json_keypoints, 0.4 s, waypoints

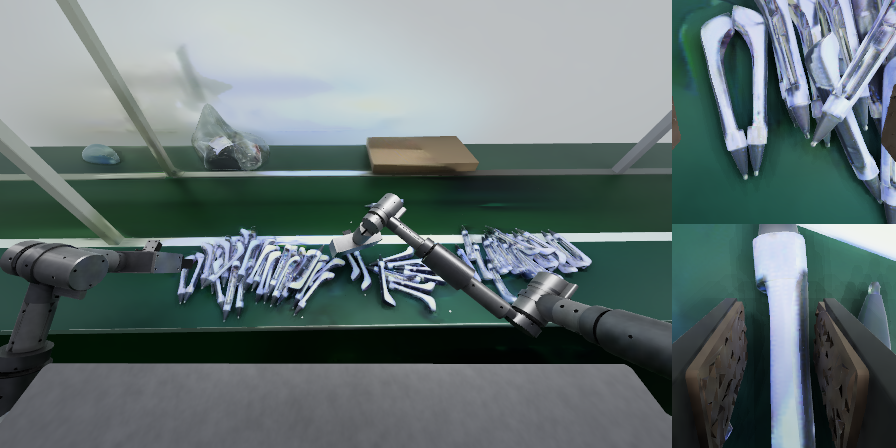R 578 -39 29, 40 16 -90, 36 -93 -1, 24. L 430 442 171, 53 2 -85, 0 -100 -2, 78. Base. Camera 84 1 695, 69 0 -73, 0 -100 0
{"right": {"points": [530.4, -58.0, 137.3, 569.9, -17.8, 29.0, 585.8, -59.3, 28.5]}, "left": {"points": [365.7, 440.0, 272.9, 429.5, 393.0, 170.4, 429.7, 491.0, 172.4]}, "base": [0.0, 0.0, 0.000]}

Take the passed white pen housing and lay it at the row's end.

{"right": {"points": [490.3, -75.9, 136.8, 529.8, -36.7, 28.3, 545.1, -77.0, 27.9]}, "left": {"points": [365.7, 440.2, 273.0, 429.5, 393.1, 170.4, 429.7, 491.1, 172.5]}, "base": [0.0, -0.1, 0.001]}
